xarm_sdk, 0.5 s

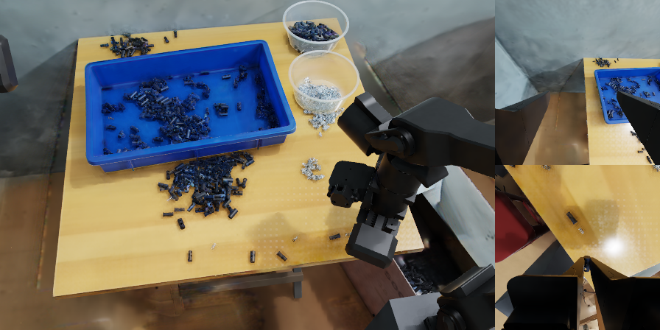R 172 -236 50, 0 0 -100, 83 -55 0, 6. L 351 309 296, 79 -1 -62, -1 -100 0, 85. Camera -118 15 696, 56 -9 -83, -15 -99 1
right.set_servo_cartesian([172.0, -235.6, 50.0, -179.8, 0.1, 56.5])
right.set_gripper_position(57)
left.set_servo_cartesian([351.4, 308.7, 296.0, 179.8, -52.0, -0.4])
left.set_gripper_position(841)

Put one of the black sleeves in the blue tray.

right.set_servo_cartesian([182.0, -229.0, 63.5, -179.9, -0.2, 55.3])
right.set_gripper_position(0)
